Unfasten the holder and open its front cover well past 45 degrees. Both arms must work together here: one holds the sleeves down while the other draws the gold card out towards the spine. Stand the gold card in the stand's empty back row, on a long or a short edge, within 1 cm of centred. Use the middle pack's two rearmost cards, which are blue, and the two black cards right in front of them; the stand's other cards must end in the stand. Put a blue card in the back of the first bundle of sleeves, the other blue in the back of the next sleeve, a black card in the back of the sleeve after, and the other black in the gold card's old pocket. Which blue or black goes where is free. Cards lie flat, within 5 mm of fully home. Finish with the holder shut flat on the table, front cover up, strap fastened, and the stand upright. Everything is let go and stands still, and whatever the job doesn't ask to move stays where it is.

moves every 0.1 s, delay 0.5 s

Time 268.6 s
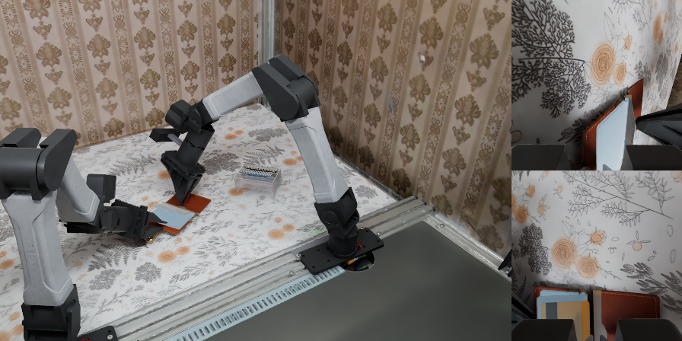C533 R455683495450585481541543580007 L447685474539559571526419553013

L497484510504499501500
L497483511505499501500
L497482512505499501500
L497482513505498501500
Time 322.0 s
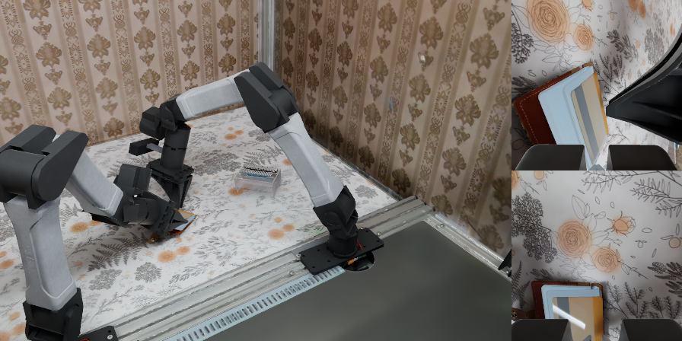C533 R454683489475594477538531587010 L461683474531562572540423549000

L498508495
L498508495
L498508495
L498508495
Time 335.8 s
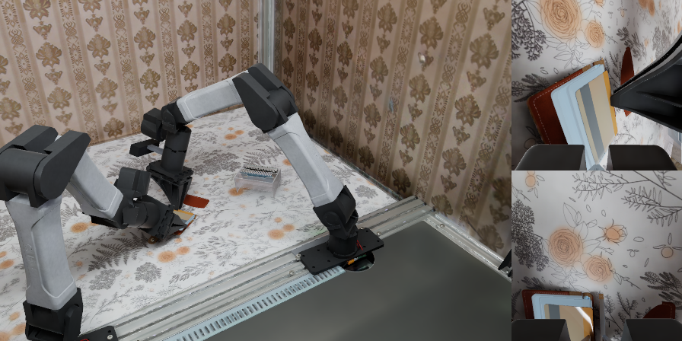C533 R453686491473594478537531587012 L460684473532563571540423550000

R499501498 L498507496
R499501498 L498507496
R499501498 L498507496
R499501498 L498507496
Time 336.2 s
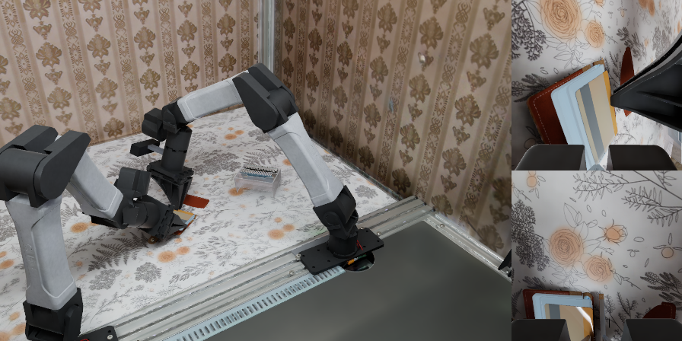C533 R453686491472593477537532587012 L460684473532563571540423550000

R500502497 L499507496
R500503496498500500500 L499507496
R500504495 L498507496
R499505494497499499500 L498507496
R499505493497499499500 L498507496
R499505493496499499500 L498507496
R499505492495499499500 L498507496
R498505491495499500500 L498507496
R498505491496499499500 L499507496
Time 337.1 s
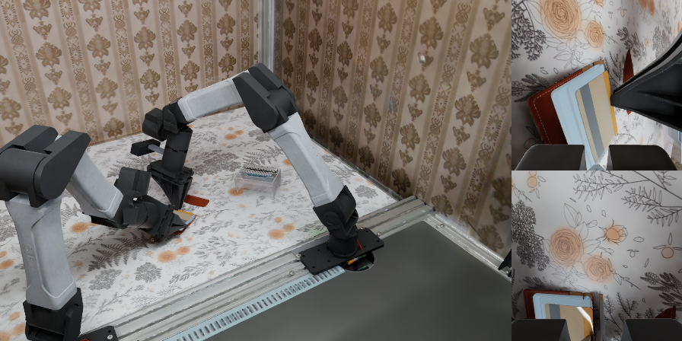C533 R453686491472593477537533587012 L460684473532563571540423550000

R499506491496499499500 L499506497
R499506491497499499500 L499506496
R499505491497499499500 L499506497
R499505491497499499500 L498506497
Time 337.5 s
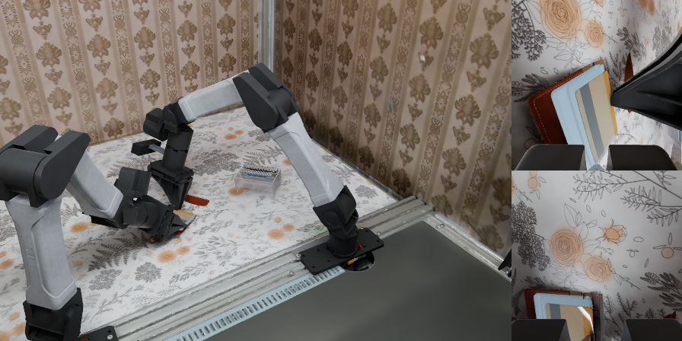C533 R453686491471592475537535586012 L460684473532563571540423550000

R499506491497499499500 L499506496
R499506491497499499500 L499506497
R499505492497499499500 L499506497
R499505492497499499500 L499506497
R499506491497499499500 L499506497
R499505491497499499500 L499506497
R499505491497499499500 L499506497
R499506491497499499500 L499506497
R499502494 L499506497
R500499496498499499500 L499506497
R500495498499500500500 L499506497
R500492500500500500500 L499506497
R500488499 L499506497
R499483498 L499506496
R499483496507499496488 L499506496
R497484496514499492488 L499506497
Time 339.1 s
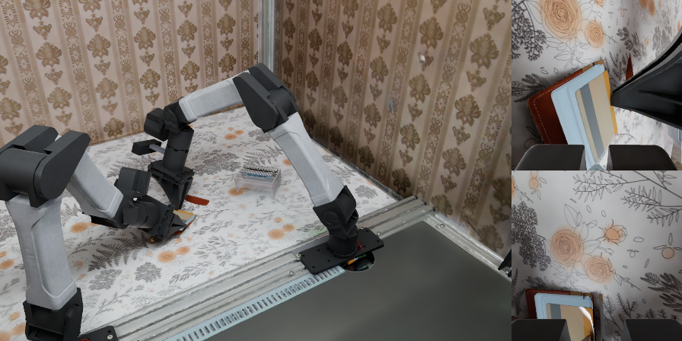C533 R453686491470592474537536585012 L460684473532563571540423550000

R496485498521500490500 L499506497
R497485499524501488500 L499506497
R497485498525502488500 L499506497
R496485498525502488500 L499506497
R496486501526502488500 L499506497
R497486504527503489500 L499506497
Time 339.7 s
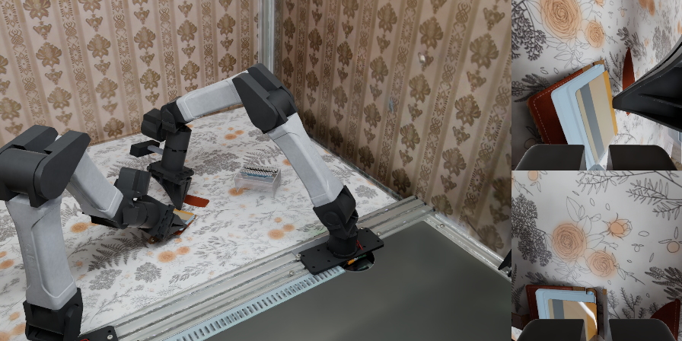C533 R454685490476595478537530588000 L460684473532563571540423550000

R496487504521504493500 L498506497
R496488503514504497500 L499506497
R496491502508504500500 L499506497
R495493500505503501500 L499506497
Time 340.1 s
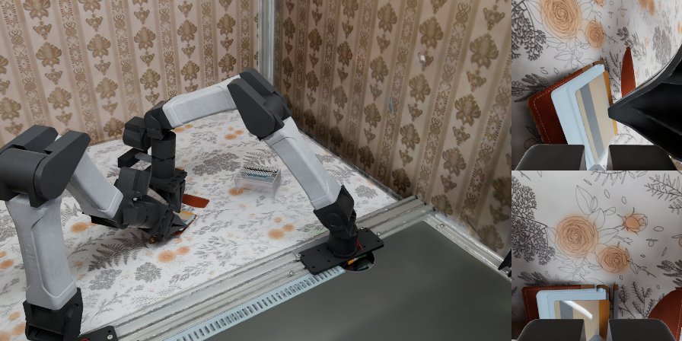C533 R454685487488599495537509593000 L460684473532563571540423550000

R495493500504502501500 L499506497
R495493500503502501500 L499506497
R495493500503502501500 L499506497
R495493500503501501500 L499506497
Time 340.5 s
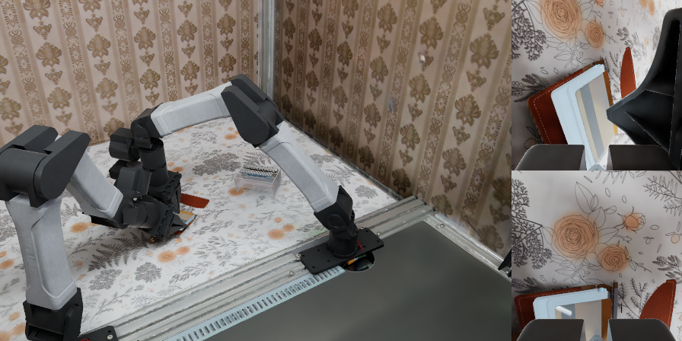C533 R454685486499599515537486592000 L460684473532563571540423550000

R495493500503501501500 L499506497
R495493500503501501500 L499506497
R495493500502501502500 L499506497
R496493500 L499506497
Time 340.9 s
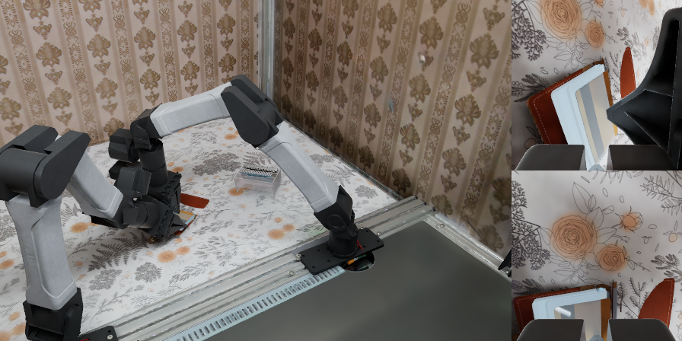C533 R454685486500599516537485592000 L460684473532563571540423550000

R497493500 L499506497
R497493500 L499506497
R497494500 L499506497
R498495500 L499506497
R499495500 L499506497
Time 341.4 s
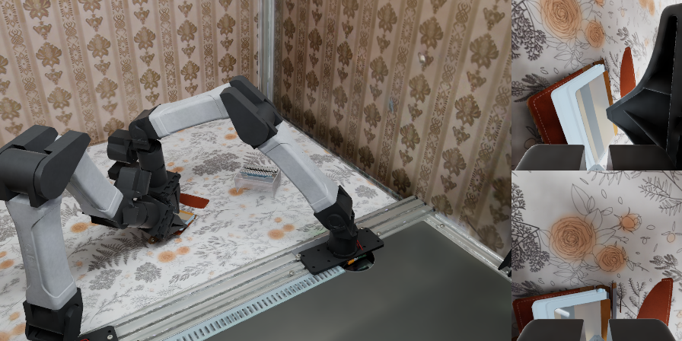C533 R453685486500598518538483591000 L460684473532563571540423550000

R499496500 L499506497
R499496500 L499506497
R499496500 L499506497
R499496500 L499506497
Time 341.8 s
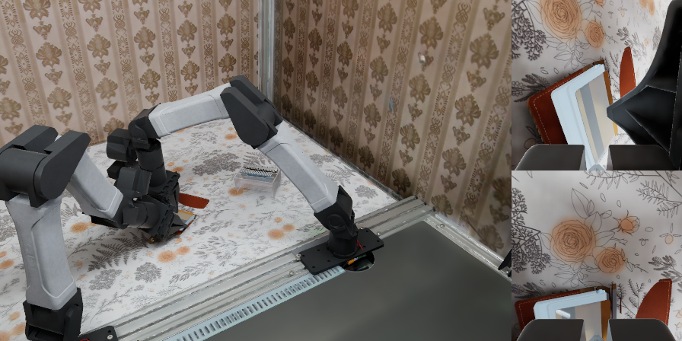C533 R453684487500598518539483591000 L460684473532563571540423550000

R499496500 L499506497
R499496500 L498506497
R500496500 L499506497
R499496500 L499506497
R500496500 L499506497
R500496500 L499506497
R500497500 L499506497
R500498500 L498506497
L498506497
L499506497
L499506497
R502505503 L499506497
R504509507 L499506497
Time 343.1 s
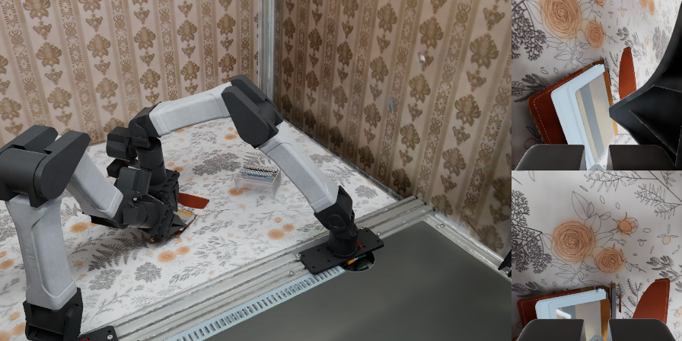C533 R453683487498598519539483591000 L460684473532563571540423550000

R507511511 L499506497
R512513512499500497500 L499506497
R515511515499500496500 L499506497
R515508518499501497500 L498506497
R516507518499501497500 L499506497
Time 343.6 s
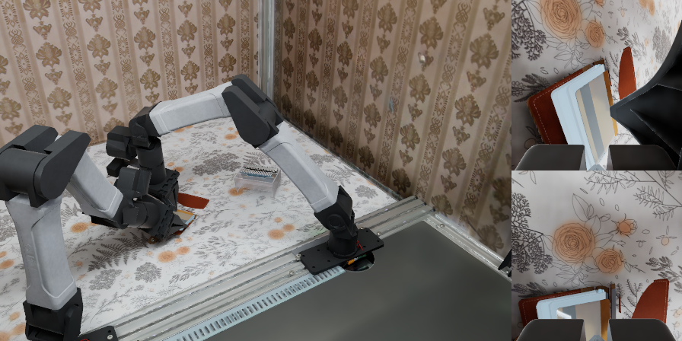C533 R452683487497598519539484591000 L460684473532563571540423550000

R516507518499500497500 L499506497
R515499516499500497500 L499506497
R514491514 L499506497
R510486506 L499506497
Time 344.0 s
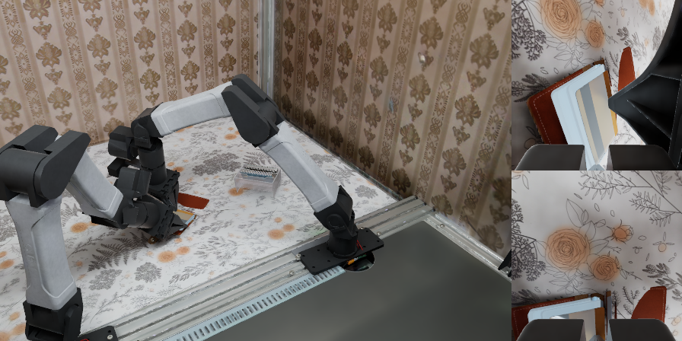C533 R452685489496598519538484591000 L460684473532563571540423550000

R505484501 L499506497
R501489501 L499506497
R499493502 L499506497
R501497501 L499506496
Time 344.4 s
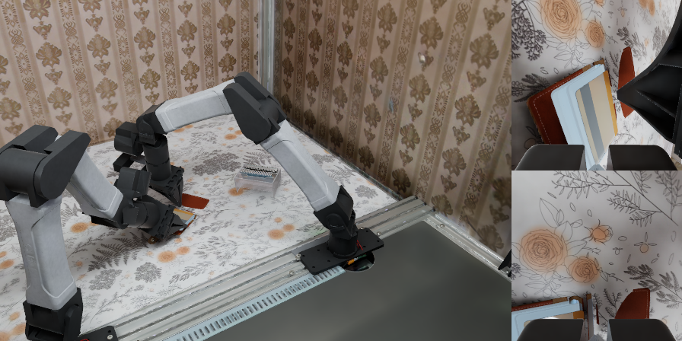C533 R454685494497598519538483591000 L460684473532563571540423550000

R501498501 L499506497
R502499501 L499506497
R502499501 L498506497
L499506497
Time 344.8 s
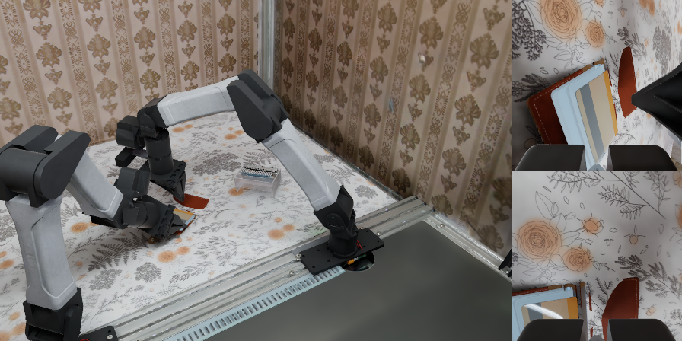C533 R456681494498598519538483591000 L460684473532563571540423550000

L499506497
L499506497
L499506497
L499506497
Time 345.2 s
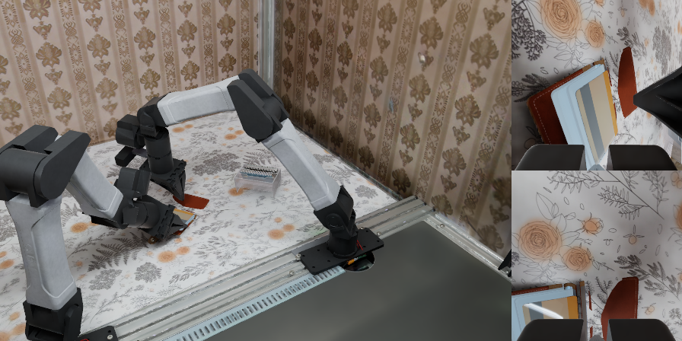C533 R456681494498598519538483591000 L460684473532563571540423550000

L499506497
L499506496
L498506497
L498506497
R510501494495500500500 L499506497
R517502487491500501500 L499506497
R518502486491500500500 L499506497
R518506484490500500500 L499506497
R518510483490500499500 L499506497
R519512483489500499500 L499506497
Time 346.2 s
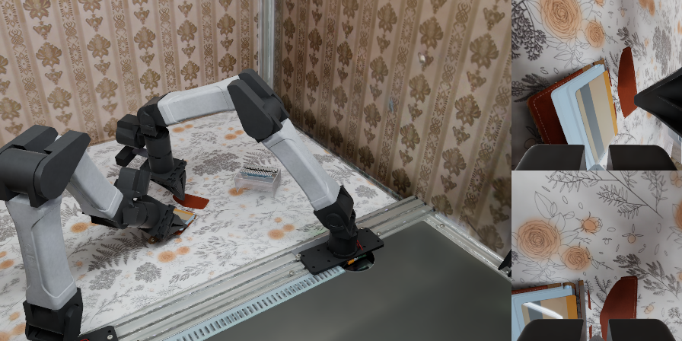C533 R456680494498598519538483591000 L460684473532563571540423550000

R515512486492500499500 L499506497
R512511487495499499500 L499506497
R510510489497499499500 L498506497
R509511490 L498506497
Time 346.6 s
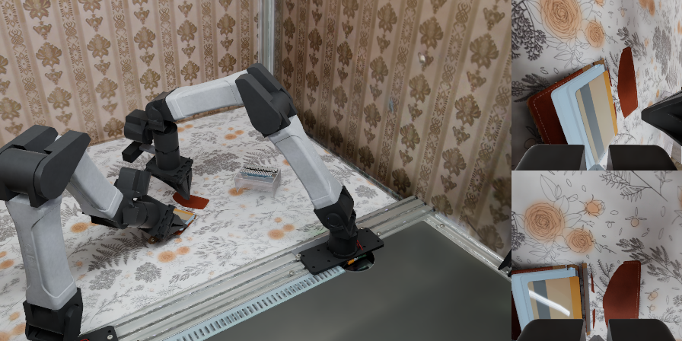C533 R461678491497599511539491592000 L460684473532563571540423550000

R508512490 L499506497
R508513489 L499506497
R508514489 L499506497
R507512490 L499506497
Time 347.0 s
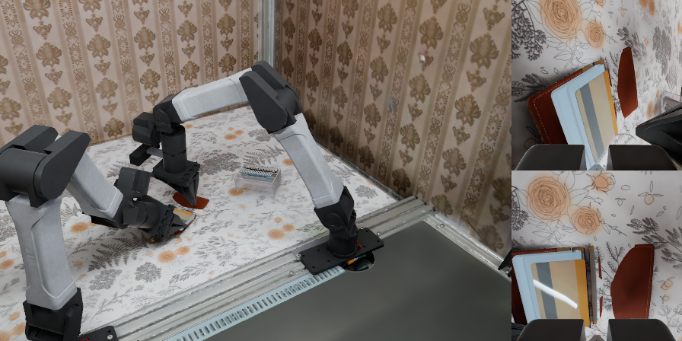C533 R464680488496600504540498592000 L460684473532563571540423550000

R506509491 L499506497
R505508492 L498506497
R504507493 L499506497
R504508493 L499506497
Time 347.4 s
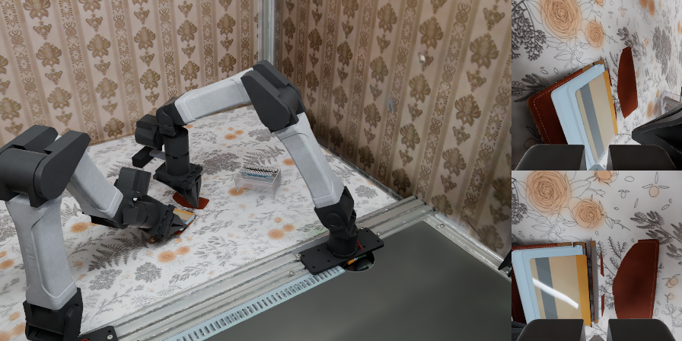C533 R466681488496600504540498592000 L460684473532563571540423550000

R505508493 L499506497
R504506493 L498506497
R502504494 L498506497
R500502497 L499506497
L499506497
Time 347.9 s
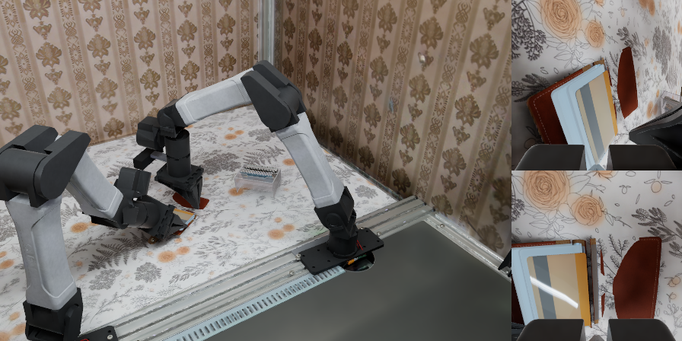C533 R466682487496600503540498592000 L460684473532563571540423550000

L498506497
L498506497
L499506497
L499506497
